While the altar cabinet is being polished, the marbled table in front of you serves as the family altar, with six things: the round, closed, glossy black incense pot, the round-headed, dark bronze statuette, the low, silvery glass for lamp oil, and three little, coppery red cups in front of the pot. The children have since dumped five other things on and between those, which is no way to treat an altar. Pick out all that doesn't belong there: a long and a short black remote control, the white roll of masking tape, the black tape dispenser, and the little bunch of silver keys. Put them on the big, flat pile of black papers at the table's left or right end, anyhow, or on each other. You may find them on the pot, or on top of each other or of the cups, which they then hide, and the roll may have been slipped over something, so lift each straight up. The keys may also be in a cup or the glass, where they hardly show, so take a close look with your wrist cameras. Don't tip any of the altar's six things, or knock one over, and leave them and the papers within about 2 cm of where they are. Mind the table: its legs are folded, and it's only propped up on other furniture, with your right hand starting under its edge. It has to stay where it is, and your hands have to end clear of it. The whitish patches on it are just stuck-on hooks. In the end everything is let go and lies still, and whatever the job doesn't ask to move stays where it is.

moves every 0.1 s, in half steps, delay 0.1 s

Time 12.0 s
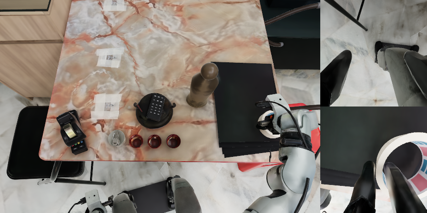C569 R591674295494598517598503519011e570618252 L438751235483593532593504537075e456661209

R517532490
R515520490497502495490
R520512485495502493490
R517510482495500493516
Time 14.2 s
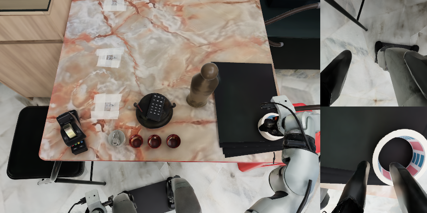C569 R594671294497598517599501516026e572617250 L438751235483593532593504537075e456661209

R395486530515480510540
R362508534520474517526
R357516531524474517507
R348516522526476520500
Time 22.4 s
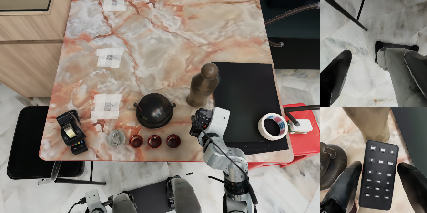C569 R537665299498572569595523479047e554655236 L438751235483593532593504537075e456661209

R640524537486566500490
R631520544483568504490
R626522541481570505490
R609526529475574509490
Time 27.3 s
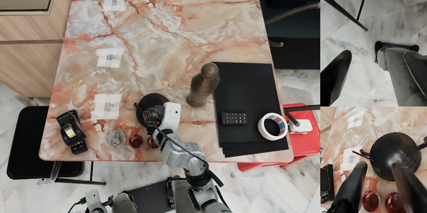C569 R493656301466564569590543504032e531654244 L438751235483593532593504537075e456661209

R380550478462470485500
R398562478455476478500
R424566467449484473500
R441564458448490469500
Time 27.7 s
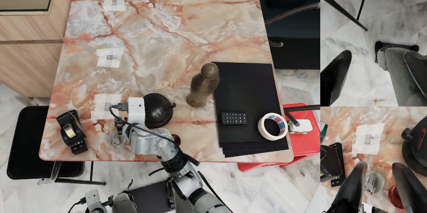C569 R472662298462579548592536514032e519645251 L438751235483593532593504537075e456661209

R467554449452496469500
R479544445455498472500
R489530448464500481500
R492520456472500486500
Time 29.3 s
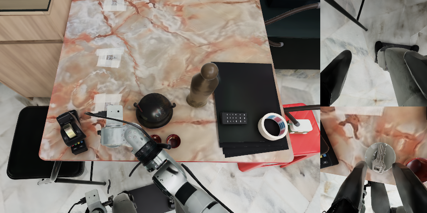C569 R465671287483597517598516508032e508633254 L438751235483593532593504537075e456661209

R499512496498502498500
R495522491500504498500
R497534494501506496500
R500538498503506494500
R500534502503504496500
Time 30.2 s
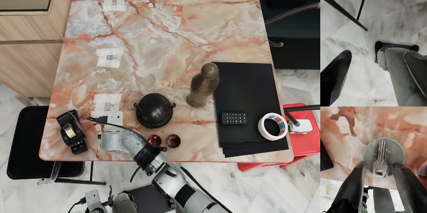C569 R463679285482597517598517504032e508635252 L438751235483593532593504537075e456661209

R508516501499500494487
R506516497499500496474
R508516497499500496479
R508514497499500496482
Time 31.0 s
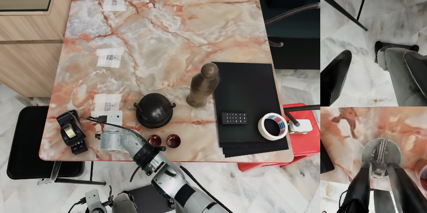C569 R463679286482597518598517504019e508634253 L438751235483593532593504537075e456661209

R511516495
R510510497
R511502495
R509488495
R508474497
R500462498
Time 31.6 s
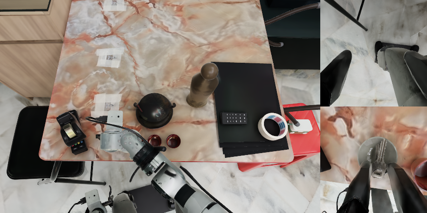C569 R464678285486597517599514504019e508634253 L438751235483593532593504537075e456661209

R498454502
R498462502
R498470500
R498484500
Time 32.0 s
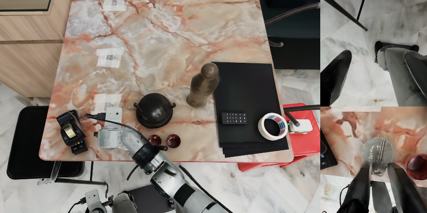C569 R465672285486598517599514503019e507633253 L438751235483593532593504537075e456661209

R498490500
R498496500
R498496502
hold
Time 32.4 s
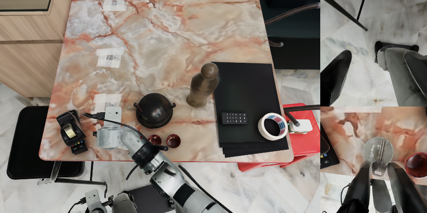C569 R464670285485597517599514504019e507633253 L438751235483593532593504537075e456661209

hold
hold
hold
hold
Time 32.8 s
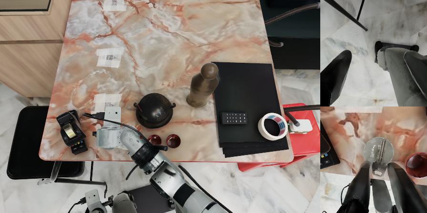C569 R464670285485597517599514504019e507633253 L438751235483593532593504537075e456661209

hold
hold
hold
hold
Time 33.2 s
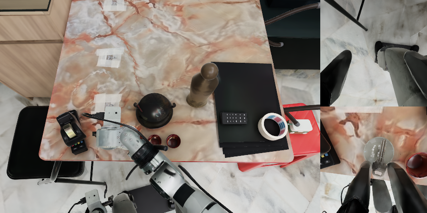C569 R464670285485597517599514504019e507632253 L438751235483593532593504537075e456661209

hold
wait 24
R500476500
R495454503498500498490
R496460499
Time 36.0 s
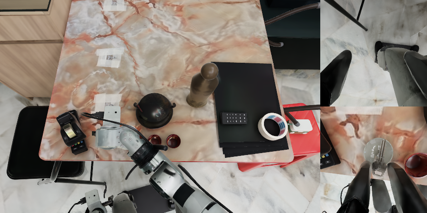C569 R464668286486597518599513504019e507631253 L438751235483593532593504537075e456661209

R495468503499498508490
R494466513502496514490e516492518
R491458533516490532490e530512520
R488462543524484546490
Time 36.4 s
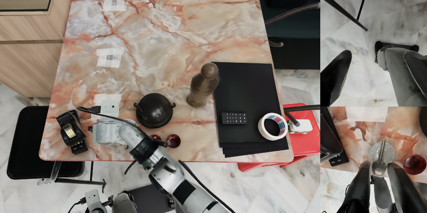C569 R463661288481596519598519506019e508629255 L438751235483593532593504537075e456661209

R501468536531480553490
R519470527537478555490
R542474504539480556490
R558472486539482554490
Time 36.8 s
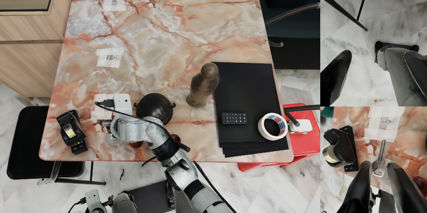C569 R466659295452582531587544520019e518639255 L438751235483593532593504537075e456661209

R573468466538486548490e569582435
R585466457538490544490e569570423
R604466460536498535490
R618468464532504529490
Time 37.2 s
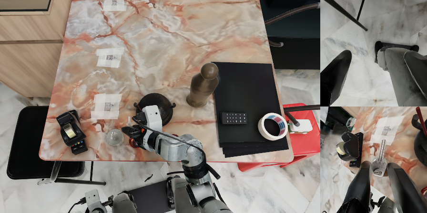C569 R480657289431558542572560535019e532654244 L438751235483593532593504537075e456661209

R627470475528512520490
R631474484522518513490
R635484500516526504490e595490436
R638494511510530497490e593480440
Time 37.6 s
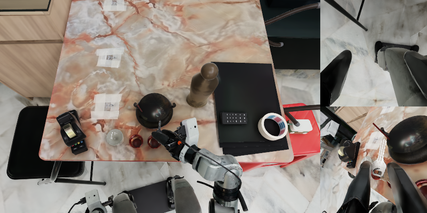C569 R503654286430545556570561538019e547658231 L438751235483593532593504537075e456661209

R638500525503534494490
R641504533499538492490
R646512538494542487490
R648516536490544485490
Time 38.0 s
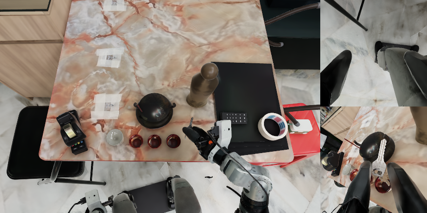C569 R524654289442545567577557528019e559655224 L438751235483593532593504537075e456661209

R650512543488544484490e551462499
R649508549486544484490e549458511
R643502560486546484490
R638498565484548486490
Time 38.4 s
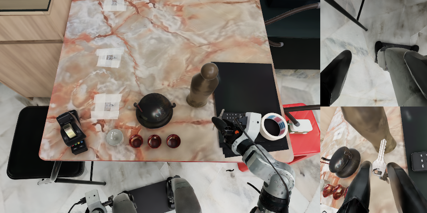C569 R550656298466556576587548503019e568648226 L438751235483593532593504537075e456661209

R636500567480552483490
R631506564474554482490
R623512557470558482490
R623518549466560481490
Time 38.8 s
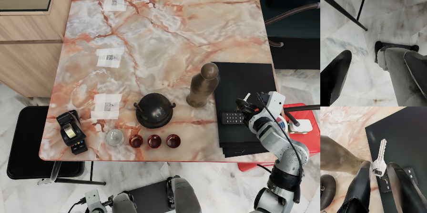C569 R570655312493566575589539474019e571639238 L438751235483593532593504537075e456661209

R613522531462562481490
R611524517458564480490
R595530497458562480490
R588536480459560478490
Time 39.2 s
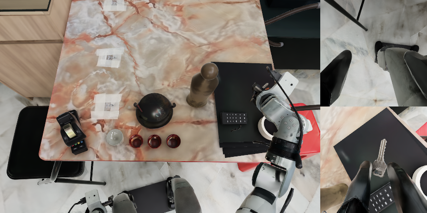C569 R584656321522578558577522441019e567629252 L438751235483593532593504537075e456661209

R563560468464550481490
R543578465470540484490
R524588471481524489490
R511584479491514493490
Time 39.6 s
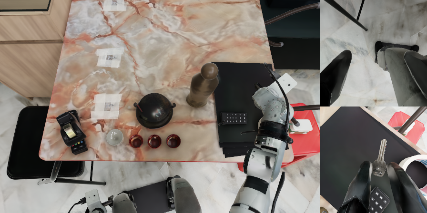C569 R591664318540584536562504422019e561623259 L438751235483593532593504537075e456661209

R506568485499506494490
R499564480
R492566473490500503490
R484570470487498506490
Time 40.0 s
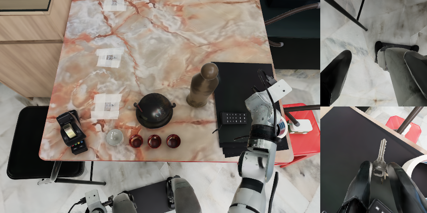C569 R592675317547581534557501418019e559629259 L438751235483593532593504537075e456661209

R500530488
R506508497
R510496499502502500517
R511498495500502500517
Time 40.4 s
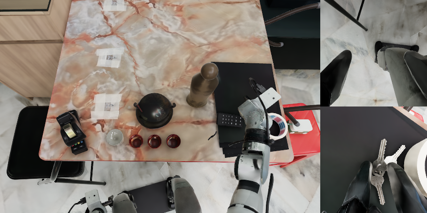C569 R590682315545584531558499419020e558632258 L438751235483593532593504537075e456661209

R511498495500504500513
R513496496
R511498495
R506498497
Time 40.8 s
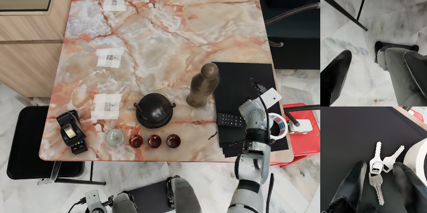C569 R590682314544584530558499418034e558632258 L438751235483593532593504537075e456661209

R504498499
hold
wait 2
R496480499 L494494501506498501500
R492458497 L485490504512496504500
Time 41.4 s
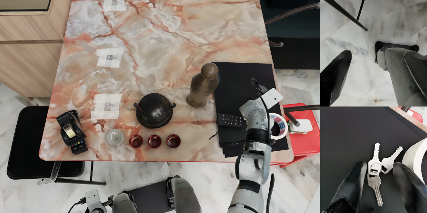C569 R591681314545584530557499418034e559632257 L438751234483593532593504537075e456661208

R486436486502496500540 L473470508522492505500
R481424475502492502540 L464452515529488506500e515504417
R477426463503488505525 L450420529541486508500
R476436454501486508506 L443400537549482509500
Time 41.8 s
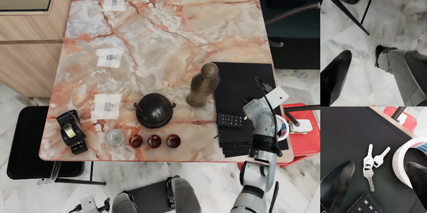C569 R590672310546584530558497419071e562635253 L434747232479589541591502542075e458661197

R479452459501488506500 L433380535552480507500
R480464471501490506500 L428370537552478503500
R488482484499496504500 L426362540551478499500
R493494493 L428360541549478497500
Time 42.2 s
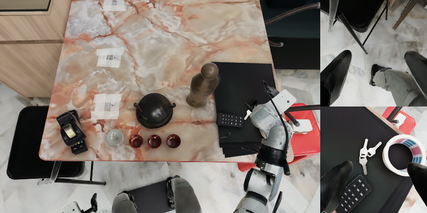C569 R588664304542585532562498422074e565638249 L426731236472576559586493551075e461659184

R496504497 L431358545543480494500
R496504499 L433358547539482493500
R496504499 L442360557533486492500
R496504497 L447362561527486492500
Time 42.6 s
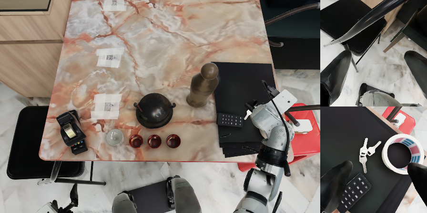C569 R587663303542585532563498422074e565638248 L413705245466558574578474556075e458656180

L460366571521490493500
Re491506505 L467370578515492494500
Re489506505 L480380584508496499500
R504500499 L490388587
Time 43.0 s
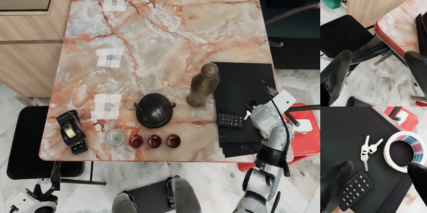C569 R586663303539586532563500423074e564638249 L407683260465550579574464557075e451657187

R506496499 L502396587499500504500
L510400586497500508500
L525408586492502511500
L537416588488506515500
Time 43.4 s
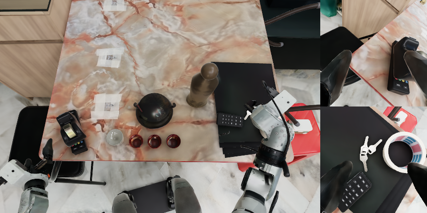C569 R587663303540586532563499422074e564639249 L407666276464549579575464556075e444656203

L559446583476508517500
L574472579467510520500
L573504556461510519500
L562524535459508519500e517474551
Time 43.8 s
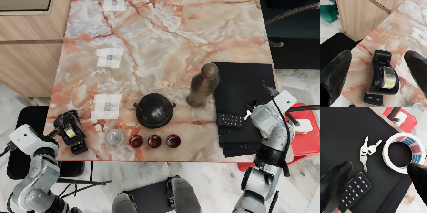C569 R587663303541586532563499422074e564639249 L418653294463555575581480555075e444650226

L543532514466504516500e507484525
L535522511476506511500
L521506509491504505500
L509494507
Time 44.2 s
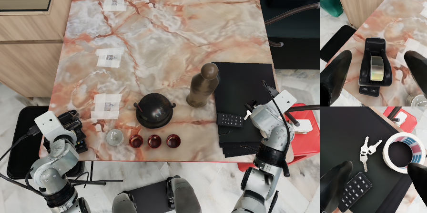C569 R587663303540586532563499422074e564639249 L426660296460566563584499555075e447647231

L503486506
L503486506
L501486506
L501486506
L501488504
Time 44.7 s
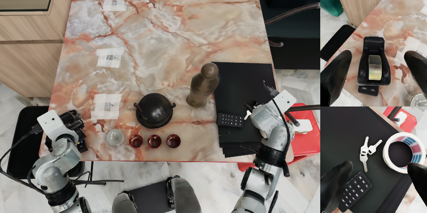C569 R587663303540586532563499422074e564639249 L426660297460567563584500554075e447647232

L499490504
L500492502
L500496502
hold
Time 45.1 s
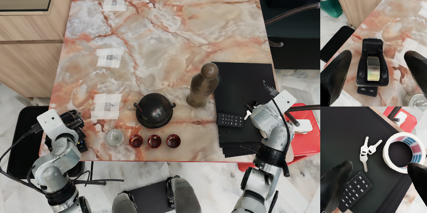C569 R587663303540586532563499422074e564639249 L427659297460566564584499554075e447647232

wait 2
L492520499
L484538500
L481554504
L485560510
